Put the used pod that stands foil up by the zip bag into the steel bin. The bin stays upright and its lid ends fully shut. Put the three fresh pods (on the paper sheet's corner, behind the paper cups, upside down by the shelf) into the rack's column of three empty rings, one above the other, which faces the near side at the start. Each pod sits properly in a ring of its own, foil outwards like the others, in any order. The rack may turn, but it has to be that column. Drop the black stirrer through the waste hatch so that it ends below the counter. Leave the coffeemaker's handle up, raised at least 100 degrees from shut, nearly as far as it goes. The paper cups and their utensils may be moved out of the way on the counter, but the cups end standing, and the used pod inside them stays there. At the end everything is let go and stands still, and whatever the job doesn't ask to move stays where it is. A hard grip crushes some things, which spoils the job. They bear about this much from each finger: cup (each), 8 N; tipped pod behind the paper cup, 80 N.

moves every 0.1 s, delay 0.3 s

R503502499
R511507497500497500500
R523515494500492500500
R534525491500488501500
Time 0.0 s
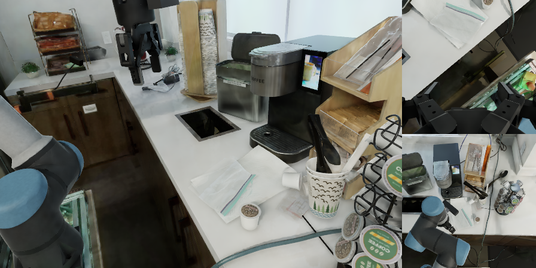C530 R466541386502600501475501403085

R543533487499485501500
R549541483499483501500
R552548479499480501500
R553555475500479501500
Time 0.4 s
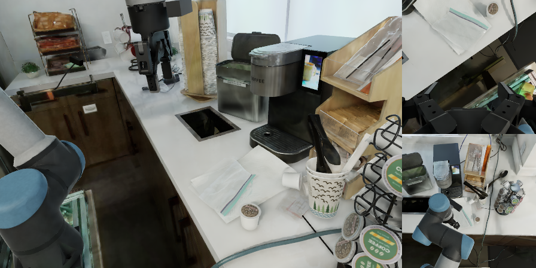C530 R475547384502600501485501401085

R551560472500478501500
R547563470500477501500
R542564469499477502500
R536564469499478502500
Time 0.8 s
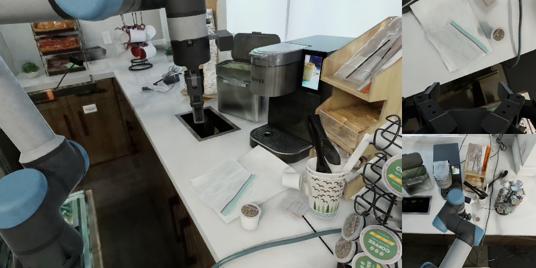C530 R492561378502600500506500400085

R530562469499479502500
R523558471500481501500
R517551474500483501500
R512543479500486501500
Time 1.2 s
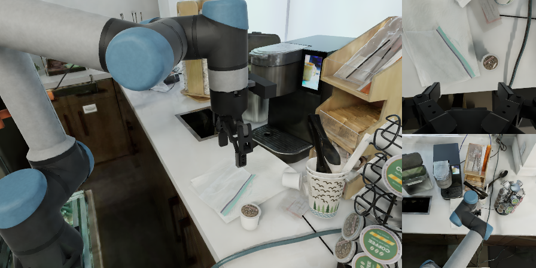C530 R511586365501600500537499407085

R507533484500489501500
R503522490500494501500
R499511496
R498505499
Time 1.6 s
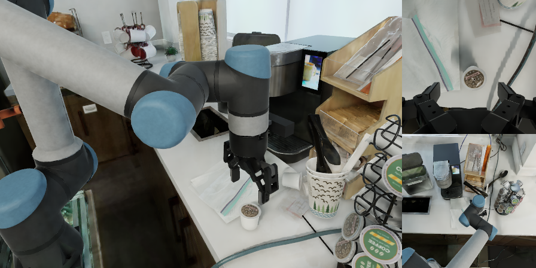C530 R518602357501600500556499417085

R497503500
R498503500
R498503500
R498502500
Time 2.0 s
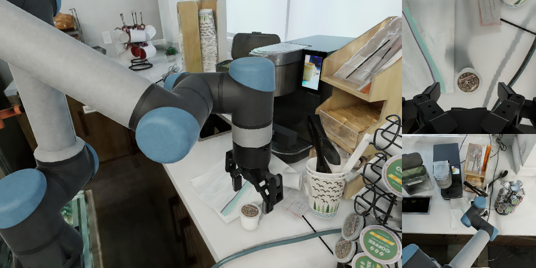C530 R519606355501600500559499419085

R498501500
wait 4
R500505500500500500481
R500510500500500500481
R500514500500500500484
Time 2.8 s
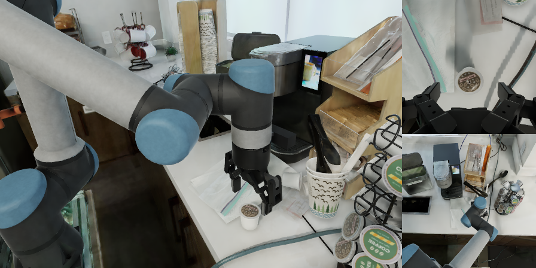C530 R518607355500600500559500419085

R499513500
R499512499
R500510499
R500510499
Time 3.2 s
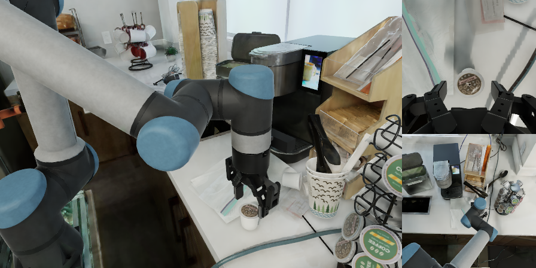C530 R518610355500600500559500419066

R500507500
R500504500500500500460
R500501500500500500460
R500501500500500500460
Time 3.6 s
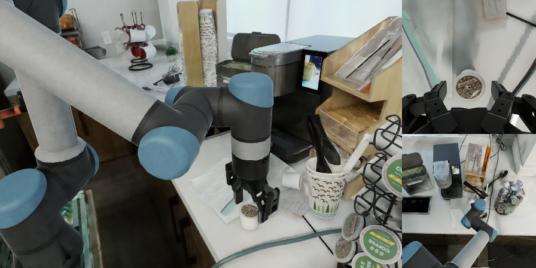C530 R518613354500600500559500419067

R500501500500500501460
R500501500500500501460
R500501500500500500460
R500495501500500500460
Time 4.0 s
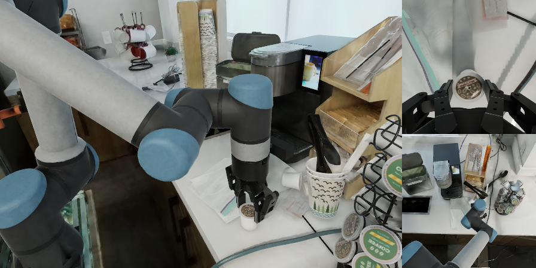C530 R518613354500600500559500419046

R500489501
R500484501
R500483500
R501487500
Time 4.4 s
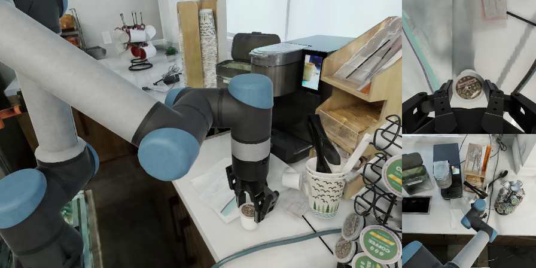C530 R518613354500600500559500419046

R501493500
R501497500
R501498501
R501498501
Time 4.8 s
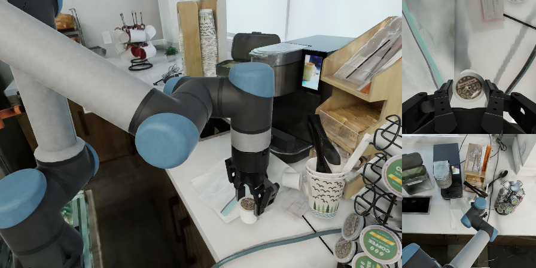C530 R518608354499600500559500419046

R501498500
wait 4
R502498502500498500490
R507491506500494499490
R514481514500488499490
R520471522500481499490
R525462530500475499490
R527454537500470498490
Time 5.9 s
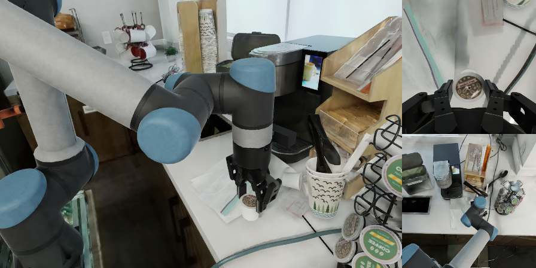C530 R519605356500600500562499422046

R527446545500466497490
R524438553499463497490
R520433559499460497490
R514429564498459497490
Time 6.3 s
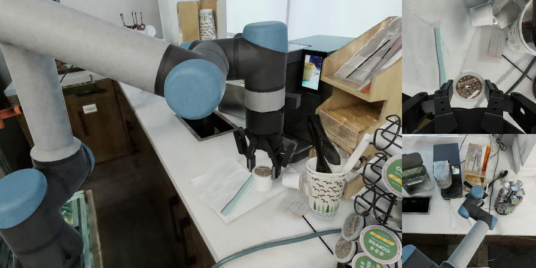C530 R528590367503600500584498445046

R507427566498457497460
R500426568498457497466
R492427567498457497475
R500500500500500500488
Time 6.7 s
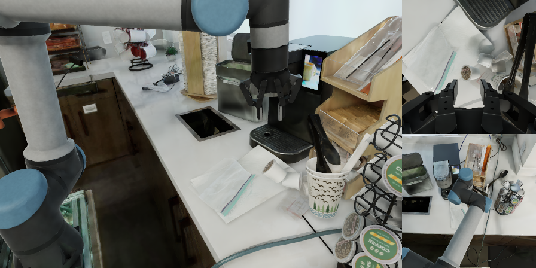C530 R534565388507600501599493492029

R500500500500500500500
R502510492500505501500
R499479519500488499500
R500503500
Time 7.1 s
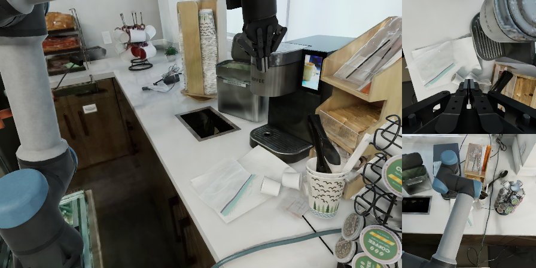C530 R533545405510599502595490531001

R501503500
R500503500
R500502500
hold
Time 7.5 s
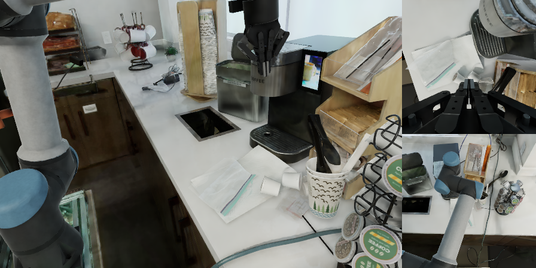C530 R533547403509600502596490526001

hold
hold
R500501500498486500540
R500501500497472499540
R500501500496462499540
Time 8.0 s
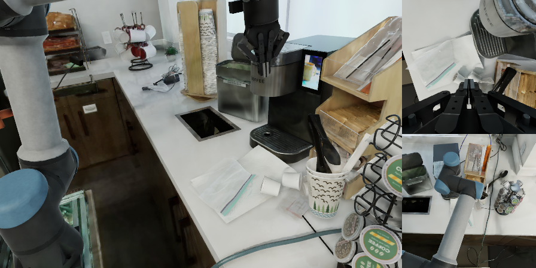C530 R533547403509600502596490526001

R500500500497462499540
R500499500496462499532
R500499500496462499521
R500499500497476500509
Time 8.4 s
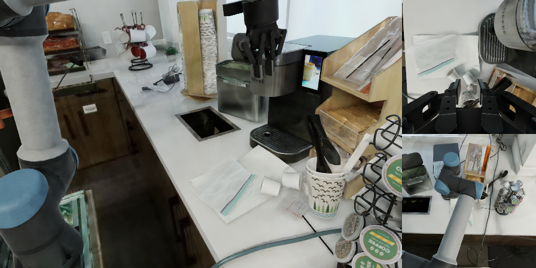C530 R534548403509600502582491557032

R500499500499490500500
hold
hold
hold
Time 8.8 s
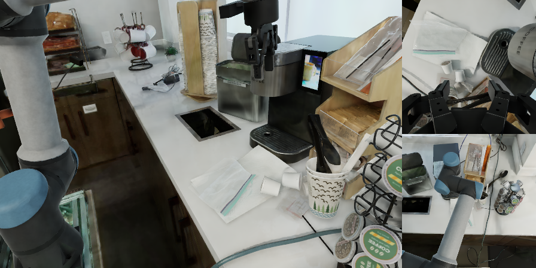C530 R534548403509600502554493584058

hold
R501503500
R505512497500499499500
R510525493499498497500
R514539488498496496500
R515550484496495495500
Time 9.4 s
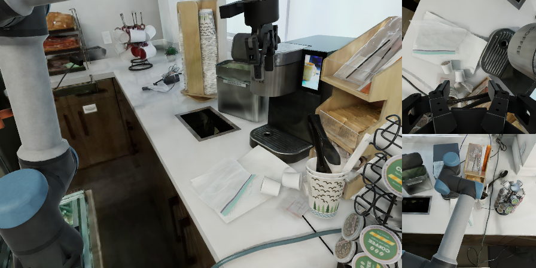C530 R534548403510600502554493584057

R514559481496494495500
R510564478495494494500
R506568476495494494500
R500568475494494494500
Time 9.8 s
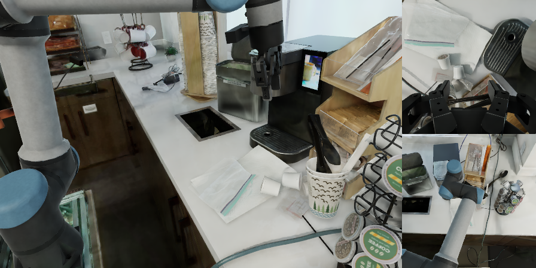C530 R539562399515599500549493587057

R495566474494494494500
R489561475494494495500
R486554477495494495500
R484546480495495496500
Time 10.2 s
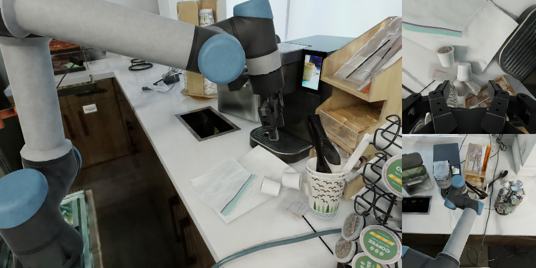C530 R541583392522597495543494590057

R484538482496496496500
R486529486496497498500
R490518491498498499500
R495508496
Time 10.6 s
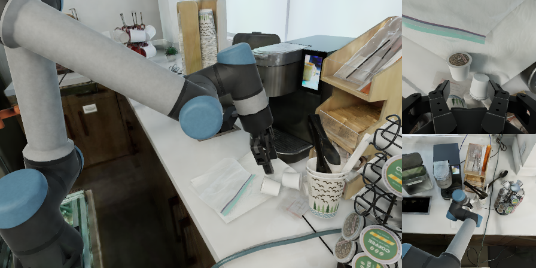C530 R537603384530595491536498593057

R498503498
hold
hold
hold
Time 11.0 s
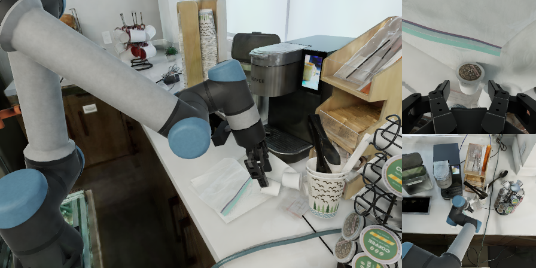C530 R533610380532594489533500594057

R502506499
R504511499
R506515499
R505514499
R504511499
R503509499
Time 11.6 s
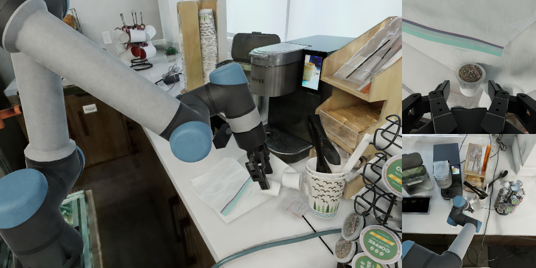C530 R534612380532594489533500594057

R503510499
R503510499
R503509499
R502505500500500500460
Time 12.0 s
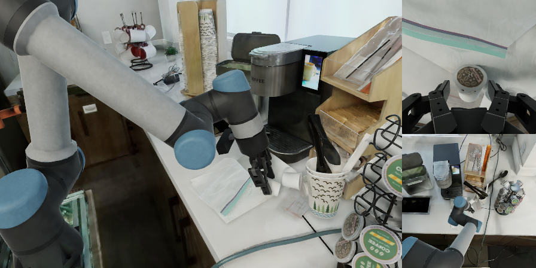C530 R535616379532594489533500594057

R501503500500500500460
R500501500500500500460
R500501500500500500460
R500500500500500500467
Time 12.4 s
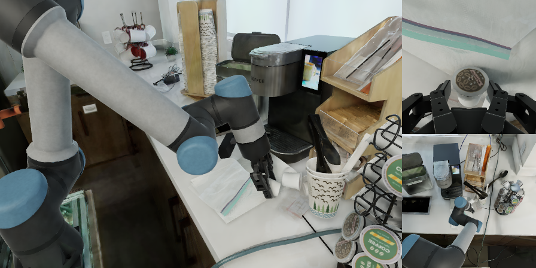C530 R536619379532594489533500594049

R500500500500500500468
R499494501500500500468
R498489501
R497483501
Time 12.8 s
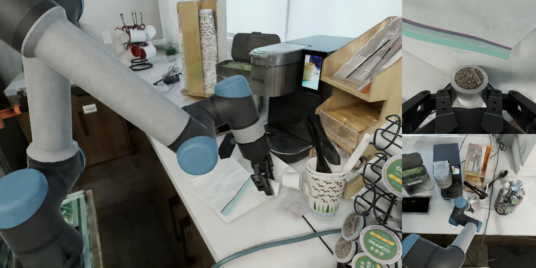C530 R536619379532594489533500594032

R497482501
R498483502
R499489502
R501494502
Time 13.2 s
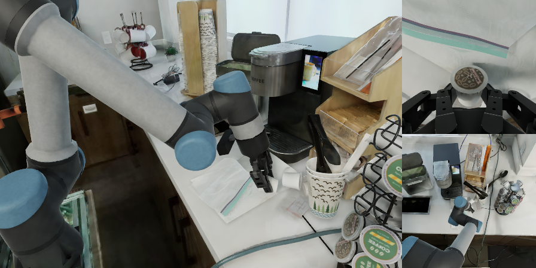C530 R535615379532594489533500594032

R501496501
R501497501
R500497501
R501498501
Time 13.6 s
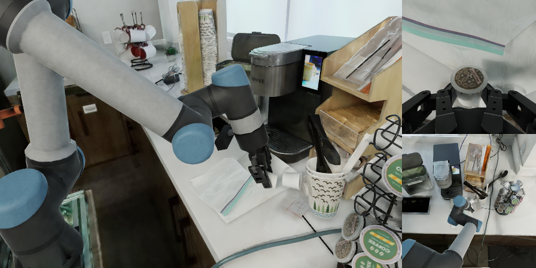C530 R534613379532594489533500594032

hold
hold
hold
hold
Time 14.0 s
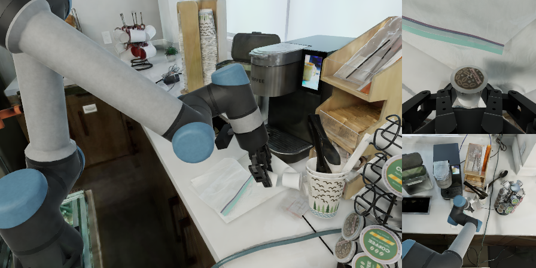C530 R535612379532594489533500594032

R500494507
R499481525
R496460551
R488440574500500501490
R476425588
R462416592
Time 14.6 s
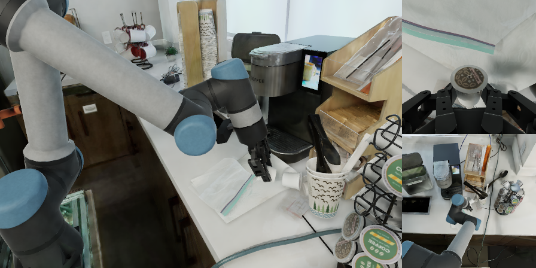C530 R534608385532594489533500594032

R451414587
R446420574
R451435555
R465458533500500499490
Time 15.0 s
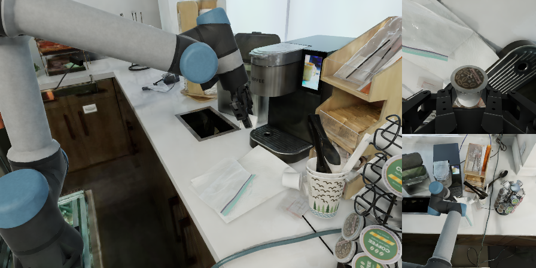C530 R524582416531594489533501594032

R484480514
R496495503
hold
hold
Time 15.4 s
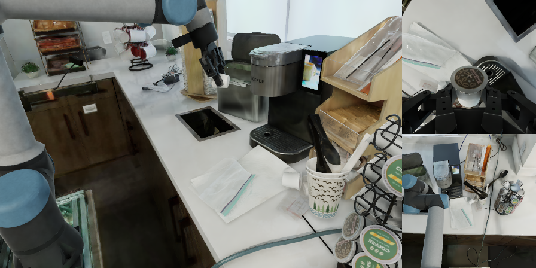C530 R508560434532594489533500594032

hold
R502499502500499500490
R507496510500496500490
R515491522500492501490
R522488534500487502490
R528485545499483503490
R531485554499479504490
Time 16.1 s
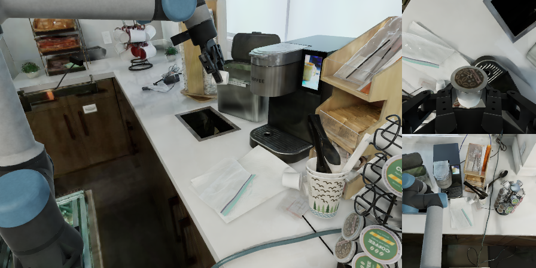C530 R509558436532594489530500595032

R533485562499477504490
R532488567500475504490
R530491571500474504490
R527494573500472503490
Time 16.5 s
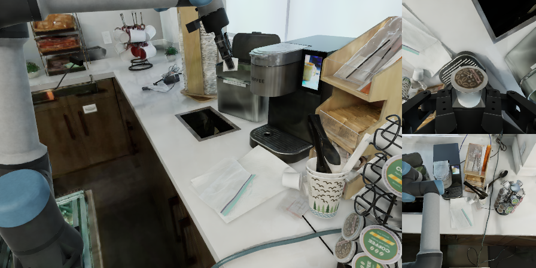C530 R518553450531595494513502599032

R523498573499472503490
R518502570500472502490
R512506566500473502490
R507509561501475501490
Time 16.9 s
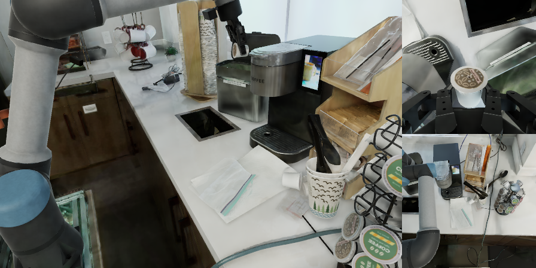C530 R530549478527596505476502597032

R503511555500477501490
R501512547500480501490
R499512537500483501490
R498510528501488501490
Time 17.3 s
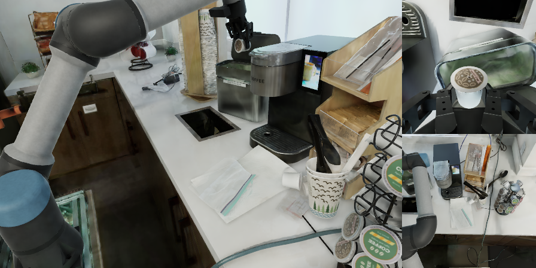C530 R534550502522597513445501584032

R497508517500492500490
R498505508500497500490
R499504502
R500503501
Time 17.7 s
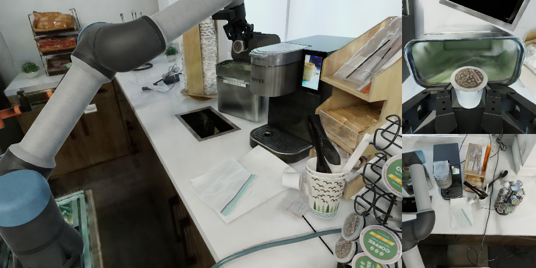C530 R533553514519597518431500572032

R500502501
R500502500
R500502500
hold
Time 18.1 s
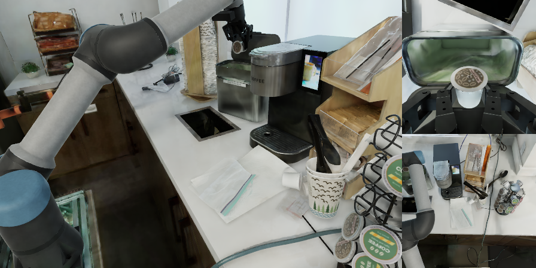C530 R533553516518597518429500571032

hold
hold
hold
R499553503493500507490
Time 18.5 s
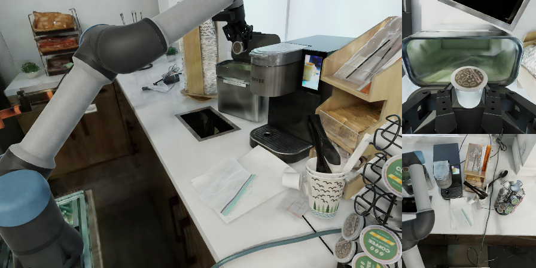C530 R533554516518597518429500570032

R491648502481500519490
R491635502483500518490
R485621496485500516490
R491550497493500507490
R493538497495500505490
hold
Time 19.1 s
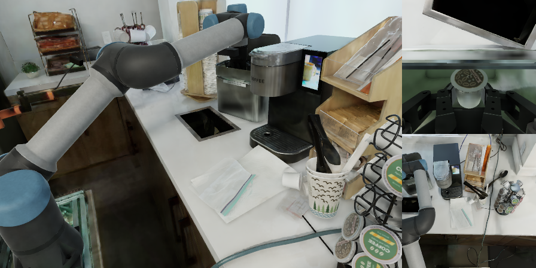C530 R530592516501600501429500570032

hold
hold
hold
R500499500500500500526
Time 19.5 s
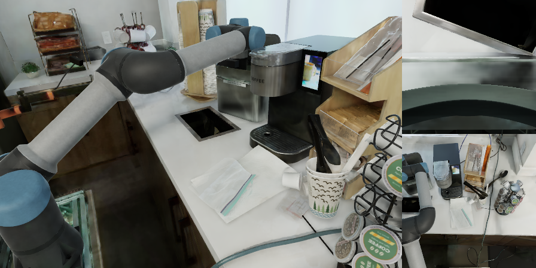C530 R528604516496600496429500570032

R500498500500500500526
R500498500500500500526
R500499500500500500518
R500500500500500500507
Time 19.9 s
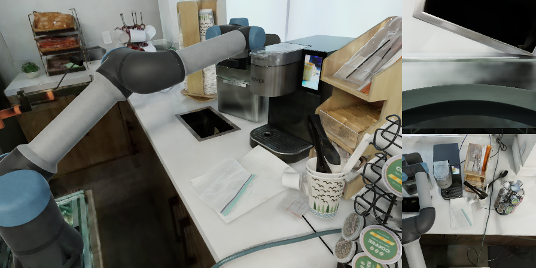C530 R528603516496600496429500570036

hold
hold
hold
R503481502503500497500
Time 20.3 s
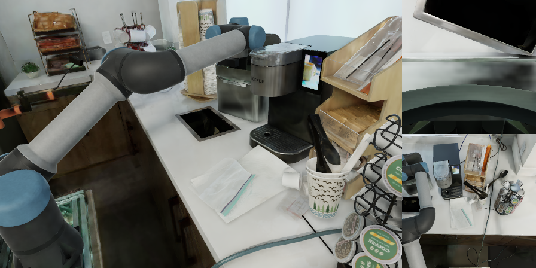C530 R528603516496600496429500570058

R508433507511500489500
R510373509520500479500
R507398505516500483500
R501385499518500482500
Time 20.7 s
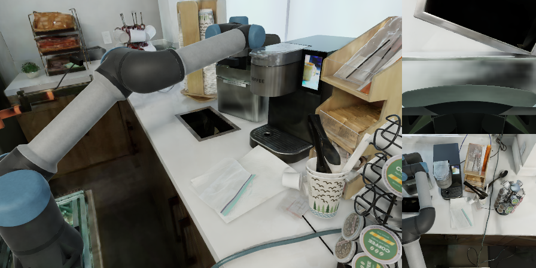C530 R529599516498600499429500570058

R495384494518500482500
R494400494515500485500
R494440494509500491500
R498479497503500497500
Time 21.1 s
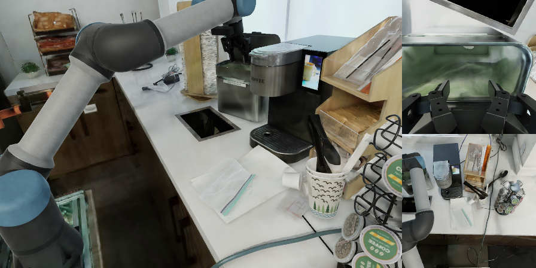C530 R531559518520596521429500570058

R498484497503500497500
hold
hold
hold
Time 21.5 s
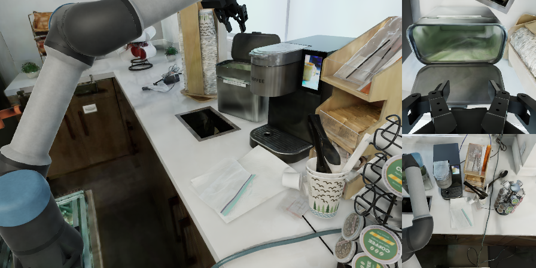C530 R529536516531590532429500570058

hold
R510499506502500498500
R532499522507500493500
R557499539513500487500
R570501546517500483500
